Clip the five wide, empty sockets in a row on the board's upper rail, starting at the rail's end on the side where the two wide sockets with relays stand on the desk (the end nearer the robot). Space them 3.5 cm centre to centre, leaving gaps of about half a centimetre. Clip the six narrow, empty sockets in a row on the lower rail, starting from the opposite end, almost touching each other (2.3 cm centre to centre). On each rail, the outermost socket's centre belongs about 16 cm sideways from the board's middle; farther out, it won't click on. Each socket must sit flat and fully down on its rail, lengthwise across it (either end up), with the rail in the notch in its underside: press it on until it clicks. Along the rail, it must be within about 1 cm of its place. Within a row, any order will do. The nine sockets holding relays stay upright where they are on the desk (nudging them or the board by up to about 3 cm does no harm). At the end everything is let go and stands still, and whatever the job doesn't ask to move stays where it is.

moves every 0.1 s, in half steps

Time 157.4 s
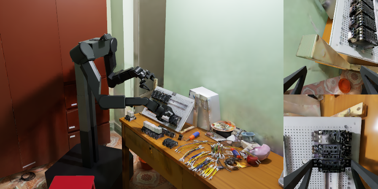C520 R553693674576561523450577461069e441655656 L525663760573562471439539431099e442665828

R502510510
R499512509
R498512507
R498510505
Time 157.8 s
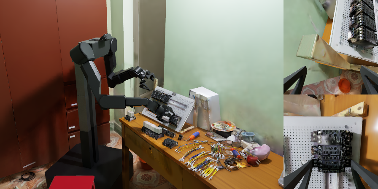C520 R554693674576560523450578461069e442655656 L525663760573562471439539431099e442665828

R496510506
R498510505
R498510505
R496510506
R496510506
R496510506
R498510505
R496510506
R498510505
R496510506
R496510506
R496510506
R498508505
R499506503
R499506503501500502526
R499506503501500502526
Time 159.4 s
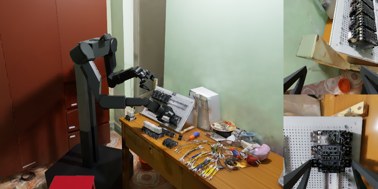C520 R554693674576560523450578462082e442655656 L525663760573562471439539431099e442665828

R499506503501500502520
R499504503
hold
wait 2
R494494496
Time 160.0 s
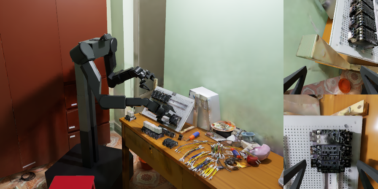C520 R554694674576561523450578462093e442655656 L525663760573562471439539431099e442665828

R489486493
R481468482
R471454474
R473460450489502506500
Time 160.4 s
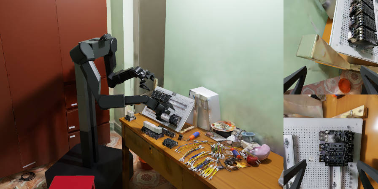C520 R552688672575562523448576461093e441654653 L525663760573562471439539431099e442665828

R476476441482504515500
R493488439473504520500
R510484441469502520500
R512490438470502522500
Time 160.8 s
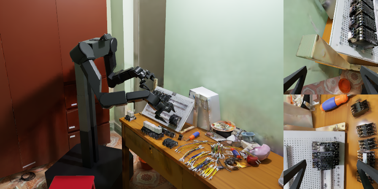C520 R551685662565575510437561451093e445647648 L525663760573562471439539431099e442665828

R499512428470506528500
R484530416469506531494
R482532411469506531495
R477530408470508528500
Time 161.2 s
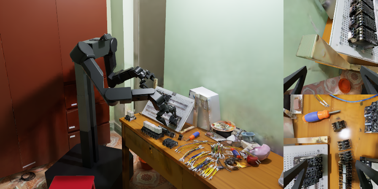C520 R550689649550586492427537443088e453638645 L525663760573562471439539431099e442665828

R475530409472508527500
R477526430480506520500
R473526427480506520500
R471526426480506520500
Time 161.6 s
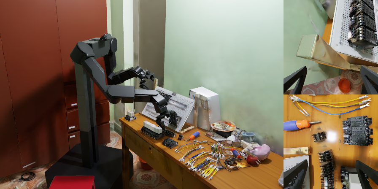C520 R547694637537590478421519441088e458633644 L525663760573562471439539431099e442665828

R472524423480506520500
R481514449487504511500
R484516461489504510500
R486520467489502510500
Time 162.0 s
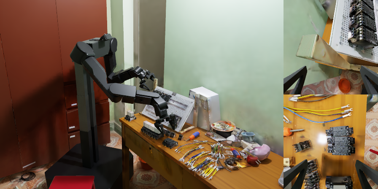C520 R544696629530591470419508442088e460630643 L525663760573562471439539431099e442665828

R484520463489502510500
R489516476492502507500
R495510485495502504500
R497512492
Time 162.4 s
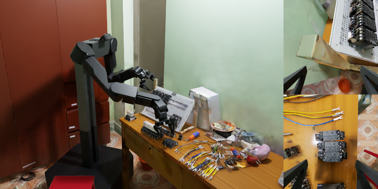C520 R542700623525590465417501444088e462629645 L525663760573562471439539431099e442665828

R499512496
R497516499499500503500
R497518499
R497518497
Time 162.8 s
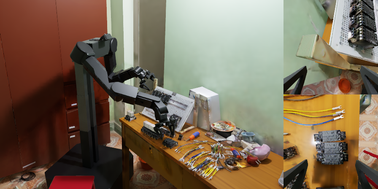C520 R542702623524590464418500443088e463629646 L525663760573562471439539431099e442665828

R496512495
R496506495
hold
hold
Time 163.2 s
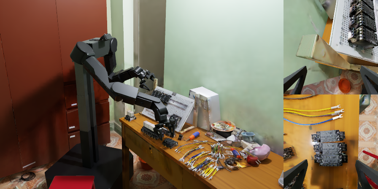C520 R541703622524590464418499443088e463629647 L525663760573562471439539431099e442665828

hold
R502506499500498500500
R502512499
R500520500498498501500
R500524500
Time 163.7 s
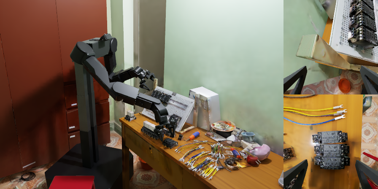C520 R542706622526590463419499441088e464629648 L525663760573562471439539431099e442665828

R497522499
R495520498
R497508497502502499491
R497504499502502499491
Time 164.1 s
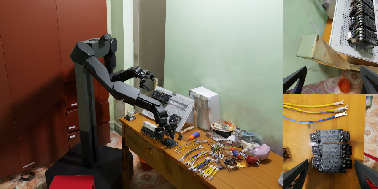C520 R542709622525590463419498441082e466629650 L525663760573562471439539431099e442665828

R500502500502500499494
hold
hold
hold
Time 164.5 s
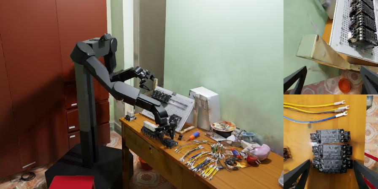C520 R542709622525590464419499441079e466629650 L525663760573562471439539431099e442665828

R497500499500502500476
R497500499500502500476
R500500500502500499486
R500500500500500500486
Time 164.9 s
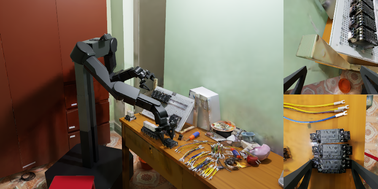C520 R542709622525590464419499441069e465629650 L525663760573562471439539431099e442665828

R500500500500500500486
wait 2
R498492501
R498482501
R499462504
R497448503
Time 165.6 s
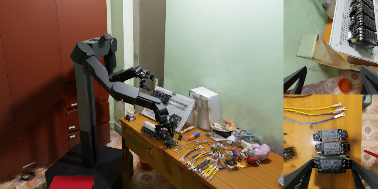C520 R542703623524591465418500443069e463629647 L525663760573562471439539431099e442665828

R506444528503494490490
R508452557509492484490
R511470583515490477490
R511484588517492477490
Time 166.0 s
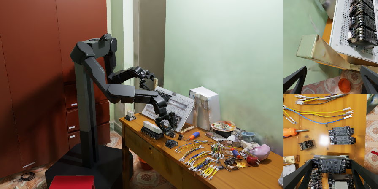C520 R544693632535589471420513442069e457632642 L525663760573562471439539431099e442665828

R506492574517494481490
R505490571516496479490
R506486574519496476490
R503494571518496481490
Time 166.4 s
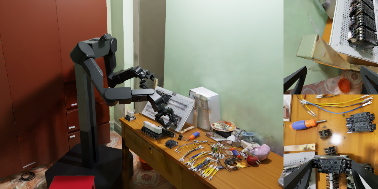C520 R546690643547586480423529443069e452638643 L525663760573562471439539431099e442665828

R498496571518496479490
R501490585521496475490
R497496573517494481490
R493498573518494481490
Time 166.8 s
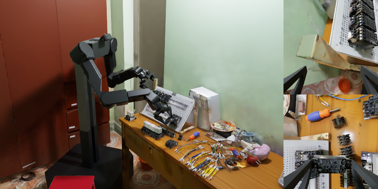C520 R546688655561579491430547446069e445647648 L525663760573562471439539431099e442665828

R492494571522496473490
R483498581525496470490
R475506584526496473490
R480504556517496483490
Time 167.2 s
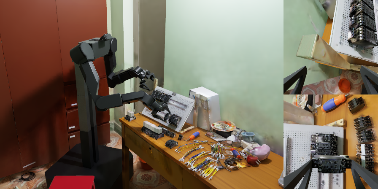C520 R544687668574567503442567454069e436657653 L525663760573562471439539431099e442665828

R490502542514498486490
R495500540513498483490
R494500543513498484490
R493522539509498495490
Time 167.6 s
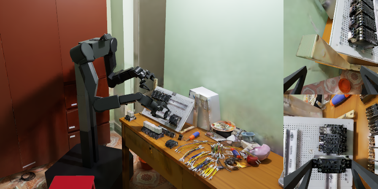C520 R544686674581558509450576458069e432661658 L525663760573562471439539431099e442665828

R501522521e497514527
R509516514504500501490
R508520510
R506520506
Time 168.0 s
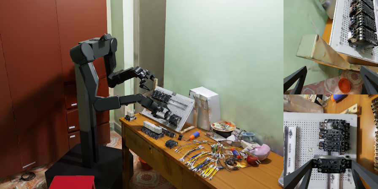C520 R546687677582557510451578460069e432662661 L525663760573562471439539431099e442665828

R504520505
R506514506
R508508505
R508504504
